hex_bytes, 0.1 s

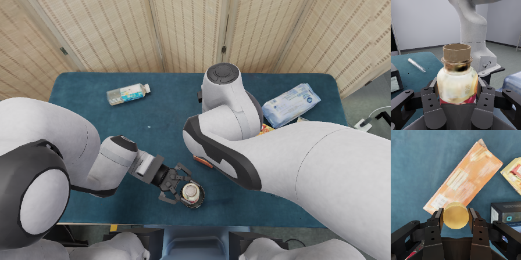R 57 694 286, 2 100 -1, 98 -1 19, 36. L -27 734 82, 87 18 -46, -46 -1 -89, 53. Camera 867, -2 92 39, 100 2 0

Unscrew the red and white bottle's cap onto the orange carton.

7FE806853800800800FFA7F47FF80080B7FD7F7D84
